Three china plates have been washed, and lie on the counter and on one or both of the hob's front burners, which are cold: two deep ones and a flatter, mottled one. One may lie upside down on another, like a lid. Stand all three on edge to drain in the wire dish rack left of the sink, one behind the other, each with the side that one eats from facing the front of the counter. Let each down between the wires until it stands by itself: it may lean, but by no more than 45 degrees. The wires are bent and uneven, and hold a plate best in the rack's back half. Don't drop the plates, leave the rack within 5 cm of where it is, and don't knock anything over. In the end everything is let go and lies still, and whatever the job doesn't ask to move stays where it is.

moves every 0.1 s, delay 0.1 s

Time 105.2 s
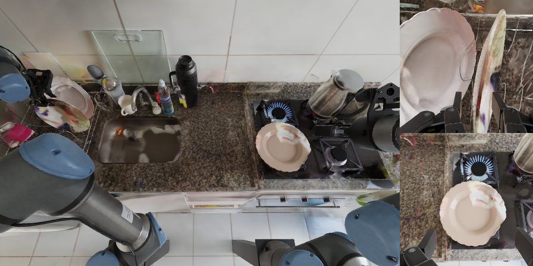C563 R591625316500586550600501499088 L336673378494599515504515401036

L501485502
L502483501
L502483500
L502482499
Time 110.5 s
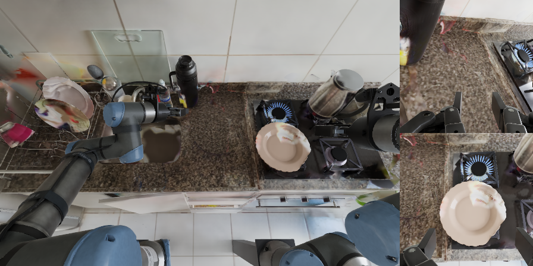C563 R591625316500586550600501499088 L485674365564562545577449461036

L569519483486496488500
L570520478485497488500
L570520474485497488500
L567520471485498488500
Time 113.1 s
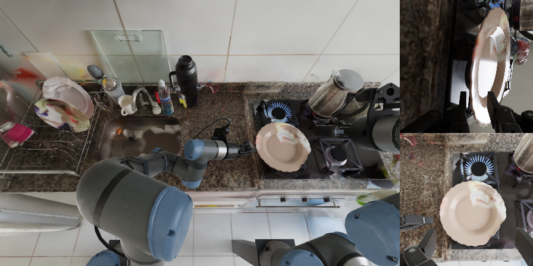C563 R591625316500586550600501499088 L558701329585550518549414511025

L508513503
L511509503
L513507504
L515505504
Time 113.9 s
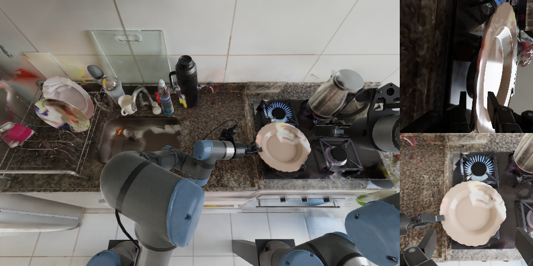C563 R591625316500586550600501499088 L567706331585550518549414511025

L511502503
L508502502
L506501502
L503501501500500500474
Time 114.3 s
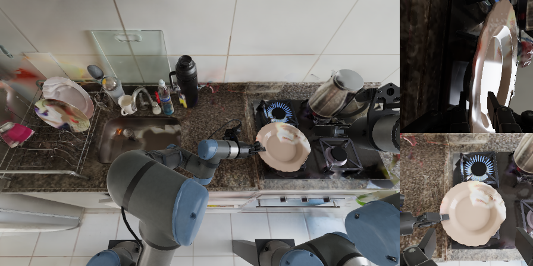C563 R591625316500586550600501499088 L571707332585550518549414511025

L501500501500500500474
L500501500500500500476
L500501500500500500486
L500501501500500500486
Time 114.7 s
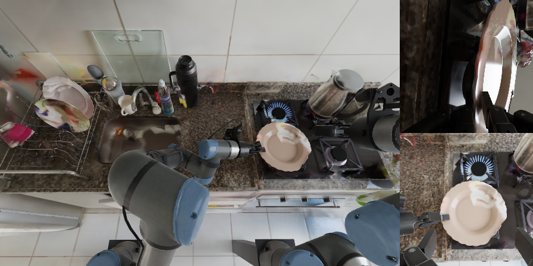C563 R591625316500586550600501499088 L571707332585550518549413510014

L500501500500500500486
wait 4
L499494500
L498488500
L497483500
L497481500
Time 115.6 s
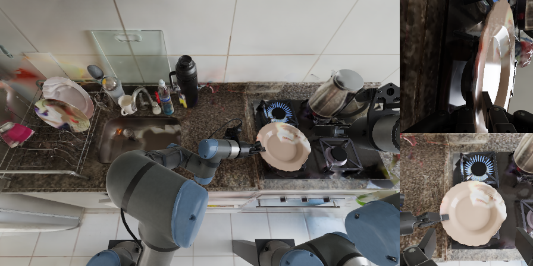C563 R591625316500586550600501499088 L571705332585550518549414511012

L497481500500500500488
L497481500500500500488
L497481500501500500489
L498483500
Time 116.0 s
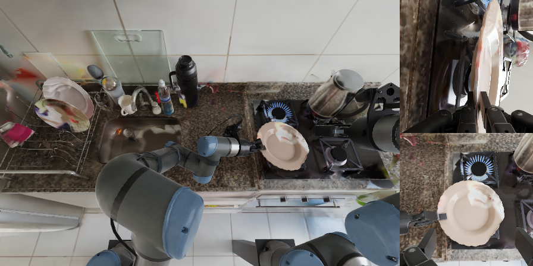C563 R591625316500586550600501499088 L570700332584551518549414511009

L498483500501500500491
L498483500500500500492
L497480500500500499493
L497481500
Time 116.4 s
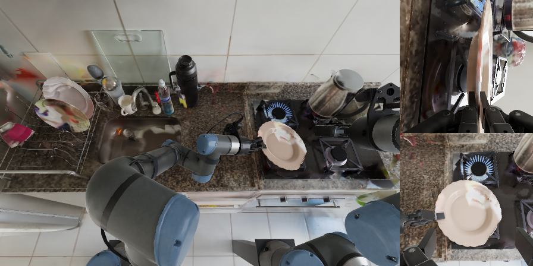C563 R591625316500586550600501499088 L569695332584551518550414511006

L497480500
L498480500
L498479500
L498481500
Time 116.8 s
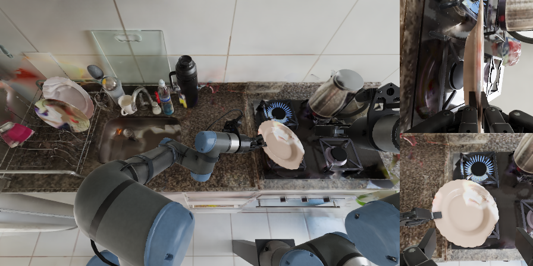C563 R591625316500586550600501499088 L568689332584551518549414512006

L499486500
L500492501
L501495501
L500495501
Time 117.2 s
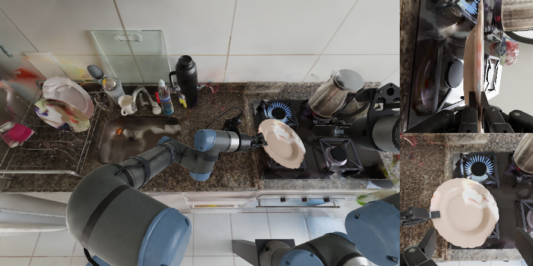C563 R591625316500586550600501499088 L567686332584551518549414512006

L500495500
L500496500
L501497500
hold
hold
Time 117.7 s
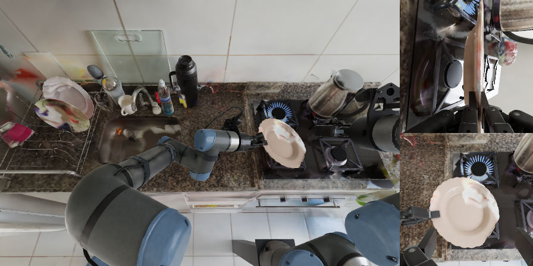C563 R591625316500586550600501499088 L567685332585550518549413511006

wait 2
L499498501
L495496503501500502494
L489492506502499503494
L482487510503499505494
L475484512504498506494
L469481512504499509494
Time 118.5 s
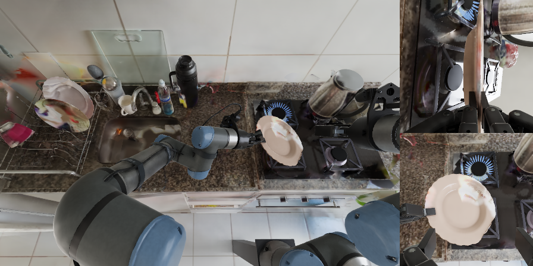C563 R591625316500586550600501499088 L563681334583553520552415509006

L463479511504499510494
L458476509504499511494
L452474506505499511494
L448475500505500513494
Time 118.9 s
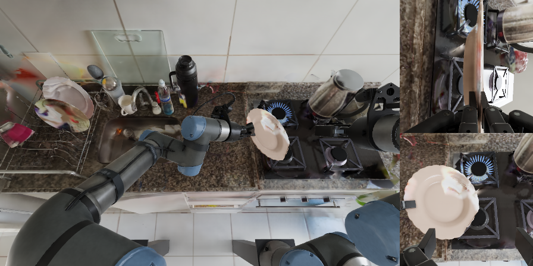C563 R591625316500586550600501499088 L550673338575562524562422505006

L443476495504501514494
L441477488503502515494
L439478482502502514494
L438479474502503515494
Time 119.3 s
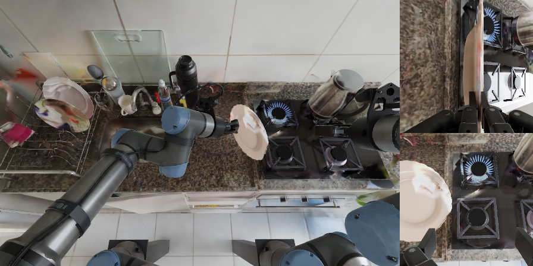C563 R591625316500586550600501499088 L530664335564572526575434501006

L438482468501504515494
L439485461500505515494
L442488455499506514494
L445490450499506513494
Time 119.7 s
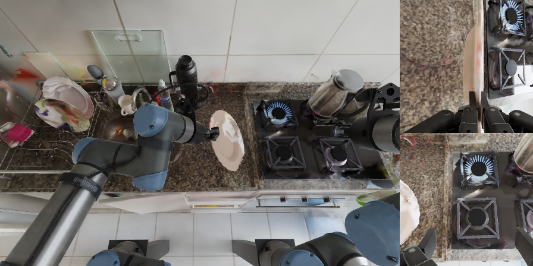C563 R591625316500586550600501499088 L508657323551583523586449496006

L449493447498507512494
L453495446497507511494
L458498446496507510494
L464500447496507509494
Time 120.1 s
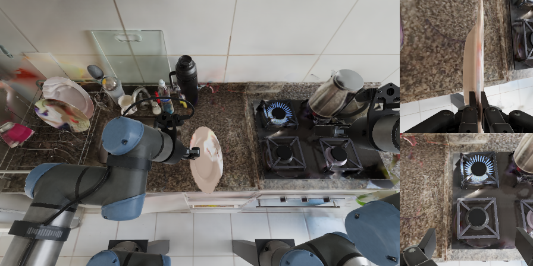C563 R591625316500586550600501499088 L490654303540590517592461489006

L469502449496506508494
L474502453497506507494
L479503460497505506494
L484503467497505505494
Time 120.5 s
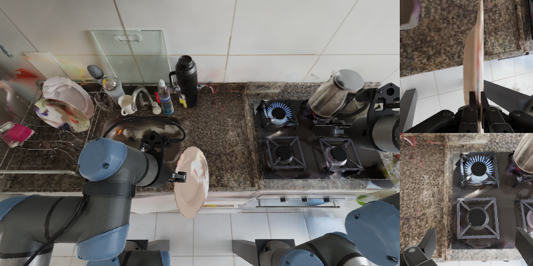C563 R591625316500586550600501499088 L479654285532594511594470483006

L488503475497503503494
L492503484498502502494
L496502493
L499502498
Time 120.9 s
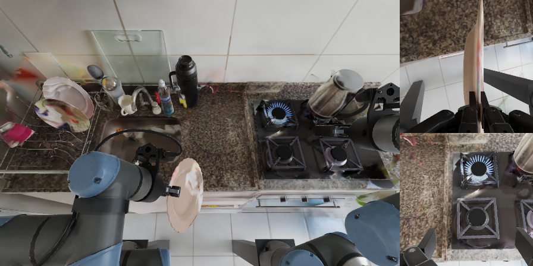C563 R591625316500586550600501499088 L476654277529595507594473480006

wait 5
L499500501
L497498505501501500494
L494494512502503501494
L491488519503506501494
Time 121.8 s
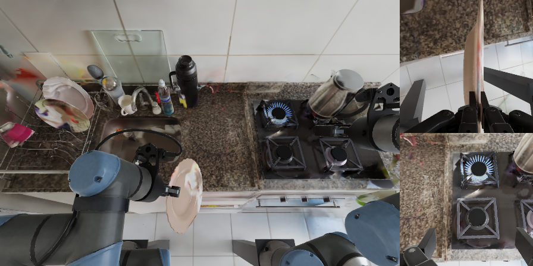C563 R591625316500586550600501499088 L475654278529596507594473479006

L488484526504507502494
L484482531504509502494
L480480537505510503494
L475478542505512504494
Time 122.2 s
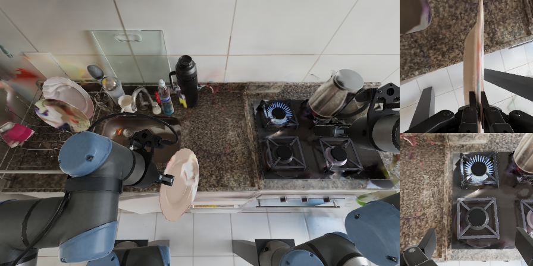C563 R591625316500586550600501499088 L471650285527596508593476471006

L471477546506513505494
L465476550506514505494
L460476553506515505494
L455477555506516505494
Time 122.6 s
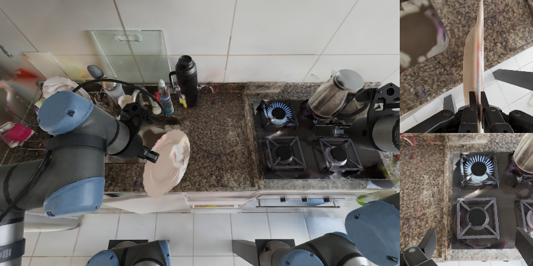C563 R591625316500586550600501499088 L459641304523597511587485453006

L450478556506517506494
L444480556505517507494
L439481556505518507494
L434483555505518507494
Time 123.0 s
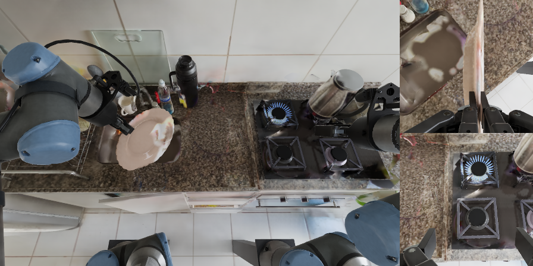C563 R591625316500586550600501499088 L440633324518598513576495435006

L430485553504518507494
L425488550504518507494
L422491546503519507494
L419494542503519507494
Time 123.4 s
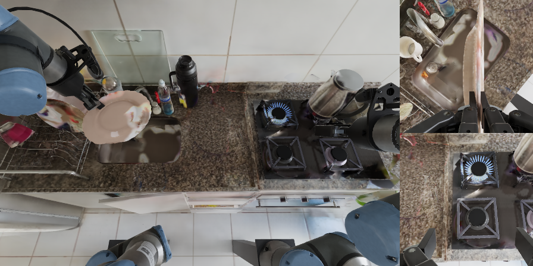C563 R591625316500586550600501499088 L414628342513598514559504419006

L418495538502518507494
L418498533502517507494
L419500528501517507494
L420503523501516507494
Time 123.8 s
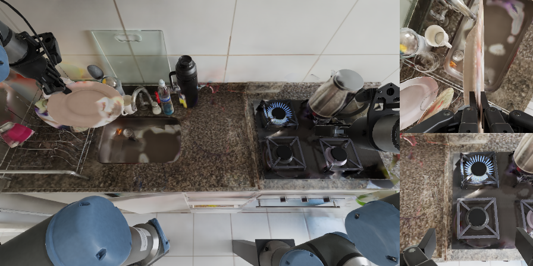C563 R591625316500586550600501499088 L385627355507599515538511408006

L423504518500516506494
L427506514500514505494
L432506510499513504494
L438507507499512504494
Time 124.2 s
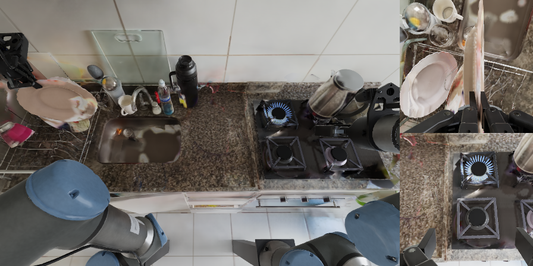C563 R591625316500586550600501499088 L360629361503599514521513403006

L446507504499511504494
L454507502500509503494
L463505501500507503494
L472503500500505502494
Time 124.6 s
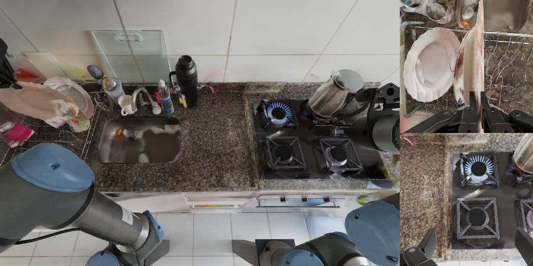C563 R591625316500586550600501499088 L338632363501599512506512401006

L483502500500503501494
L492500500
hold
hold
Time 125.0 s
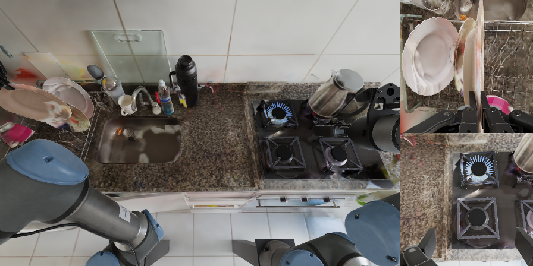C563 R591625316500586550600501499088 L332633363500599512502512401006

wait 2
L500502500500501501494
L500506500
L500511500499503502494
L500513500499504503494
L500514500498505503494
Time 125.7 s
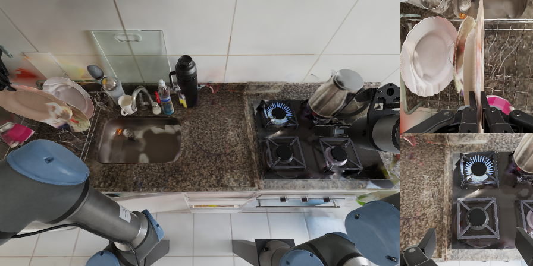C563 R591625316500586550600501499088 L332636363499599512500512401006

L500515500499504503494
L500514500
L500517499
L500514499
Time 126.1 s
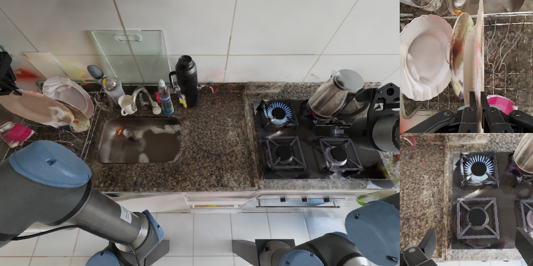C563 R591625316500586550600501499088 L332641363497599511495510401006

L500515499
L500515500
L500515499
L500515499
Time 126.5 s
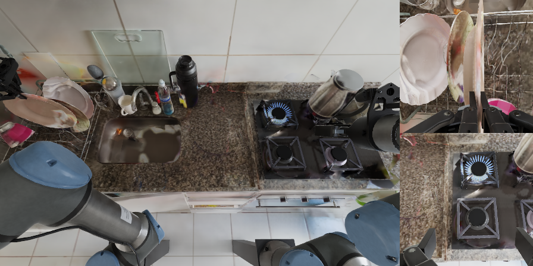C563 R591625316500586550600501499088 L332647363497599511495510401006

L501515499
L500514501499500500494
L500514501498500500494
L500515502497500500494
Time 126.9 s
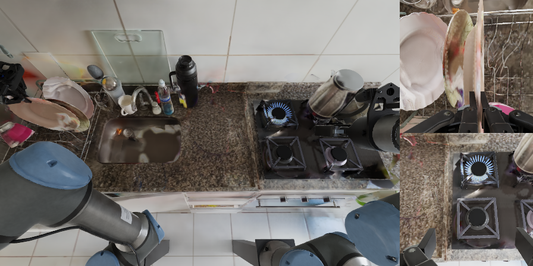C563 R591625316500586550600501499088 L332653363497599510495510401006

L500516502497500500494
L500517502496500500494
L500516503496500500494
L500516504496500500494
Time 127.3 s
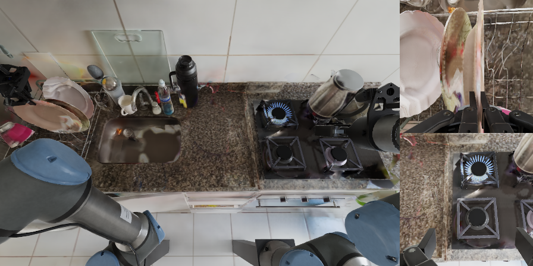C563 R591625316500586550600501499088 L332658364497600506495506400006

L500514506496500500494
L500514507495499501494
L500514507494499501494
L500512507494500500494
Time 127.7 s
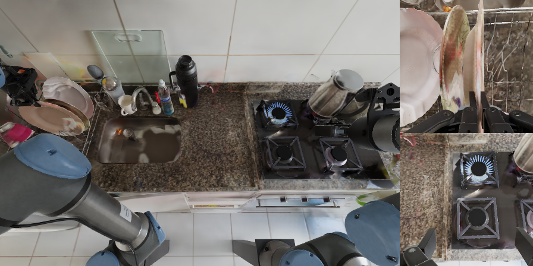C563 R591625316500586550600501499088 L332663366497600501495501400006

L500510506495500500494
L500507506496500500494
L500507505497500500494
L500506505497500500494
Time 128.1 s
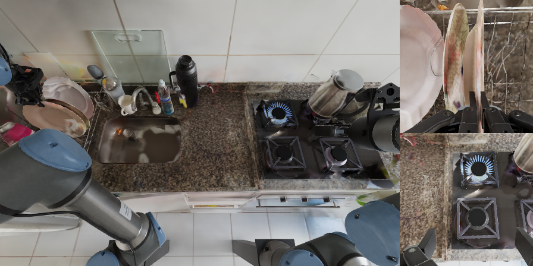C563 R591625316500586550600501499088 L332667368496600495496494400006

L500506505497500500494
L500505505496500501494
L500505505496500500494
L500505504497500500494
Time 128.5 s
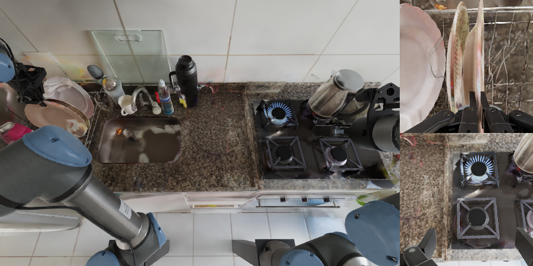C563 R591625316500586550600501499088 L332669370497599490495490401006

L500504503
L500502501499500501522
L500500501499500501522
L499500500499500501522
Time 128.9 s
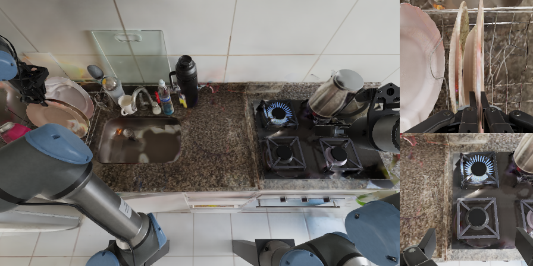C563 R591625316500586550600501499088 L332671371496599488495488401012

L500501500500500500510
hold
hold
hold
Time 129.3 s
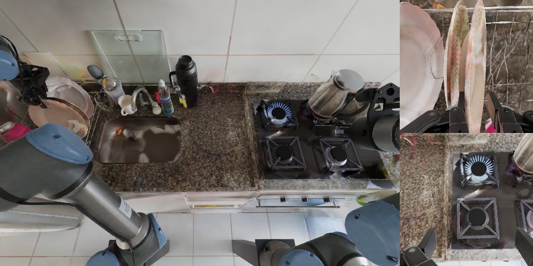C563 R591625316500586550600501499088 L332671372496599488495488401028

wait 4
L500497501
L500495501
L500490502
L500488502
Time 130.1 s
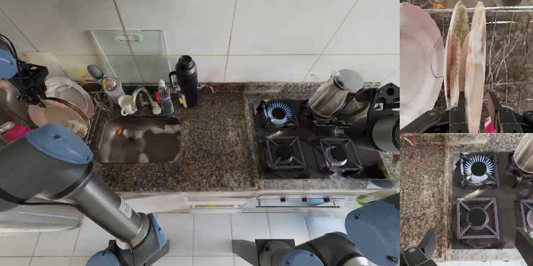C563 R591625316500586550600501499088 L332669372496599488496488401028

L501486501
L502488500
L503488499
L502485499
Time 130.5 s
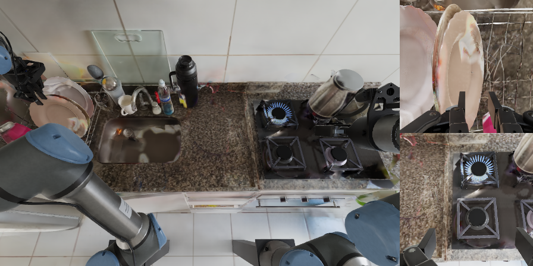C563 R591625316500586550600501499088 L333665372496599488496487401028

L502484499
L502484499
L502485498500500500516
L503486497500500500516
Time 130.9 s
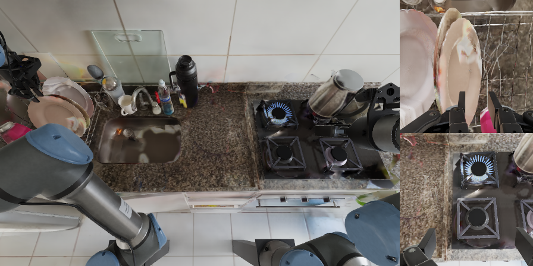C563 R591625316500586550600501499088 L333659371496599488496488401028

L502485497500500500527
L502485497500500500514
L502485498500500500524
L502485497500500500513
